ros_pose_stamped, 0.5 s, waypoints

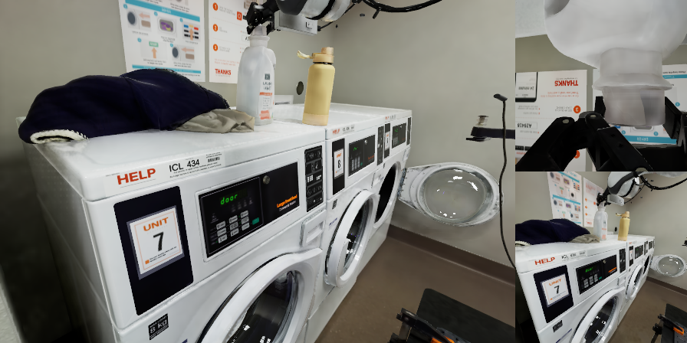R 798 -225 288, 86 -25 -45, 28 96 0, 52. Camera 207 445 136, 60 -73 -34, -76 -65 6
pose: {position: {x: 0.7982, y: -0.2247, z: 0.2883}, orientation: {x: 0.121, y: 0.841, z: -0.076, w: 0.521}}
gripper: {position: 0.0516}

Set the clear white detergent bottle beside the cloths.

pose: {position: {x: 0.7964, y: -0.2268, z: 0.2818}, orientation: {x: 0.123, y: 0.844, z: -0.074, w: 0.517}}
gripper: {position: 0.0845}
